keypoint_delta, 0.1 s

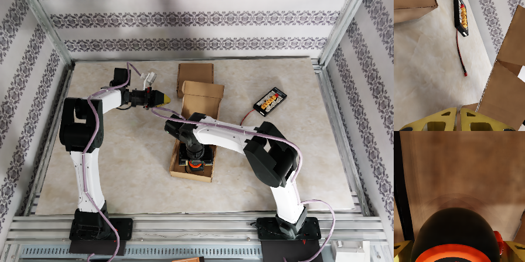R -17 917 401, 1 100 -1, 100 -1 0, 60. L -125 853 628, 96 26 7, 27 -88 -39, 0. Camera 966, -1 87 50, 100 2 0

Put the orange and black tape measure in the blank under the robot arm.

R491522502506499498494499499 L500498500500501500500500500
